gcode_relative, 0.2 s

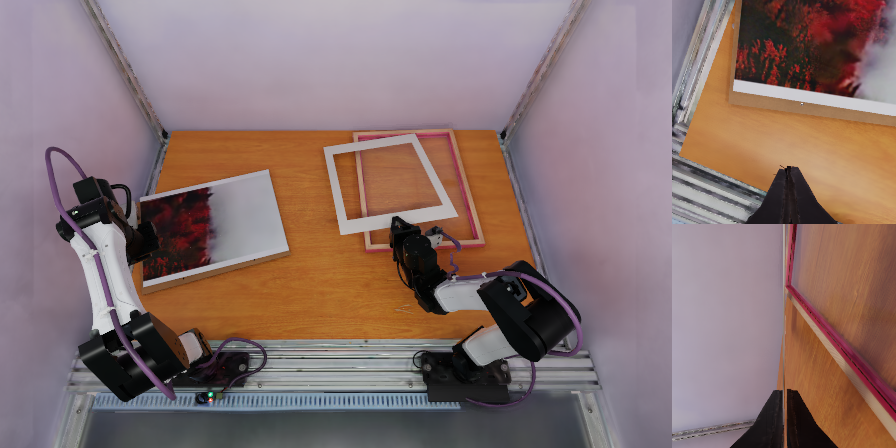R 337 -157 128, 95 16 -26, -25 -9 -96, 1. L 209 420 201, 23 10 -97, 43 -90 0, 0. Camera -163 4 967, 51 -1 -86, 0 -100 1

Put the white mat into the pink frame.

T1 G91 G1 X0.3 Y-4.1 Z-0.8 A-0.1 B0.0 C-2.0 S0.0
